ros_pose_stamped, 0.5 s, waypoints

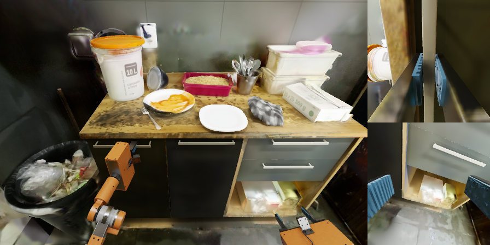R 378 -397 -187, 92 0 -38, 12 -95 29, 88. L 596 205 -50, 99 -15 -4, -4 0 -100, 11. Base. Camera 56 -1 456, 81 0 -58, 0 -100 0
right_pose: {position: {x: 0.3779, y: -0.3966, z: -0.1873}, orientation: {x: 0.821, y: 0.133, z: 0.548, w: 0.088}}
right_gripper: {position: 0.0880}
left_pose: {position: {x: 0.5960, y: 0.2046, z: -0.0502}, orientation: {x: -0.472, y: 0.546, z: -0.527, w: 0.449}}
left_gripper: {position: 0.0110}
base: {forward: 0.0000, left: 0.0000, turn_left: 0.000}

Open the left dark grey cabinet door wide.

right_pose: {position: {x: 0.3780, y: -0.3965, z: -0.1872}, orientation: {x: 0.821, y: 0.133, z: 0.549, w: 0.088}}
left_pose: {position: {x: 0.5874, y: 0.2066, z: -0.0501}, orientation: {x: -0.460, y: 0.556, z: -0.536, w: 0.438}}
left_gripper: {position: 0.0000}
base: {forward: 0.0000, left: 0.0000, turn_left: -0.001}
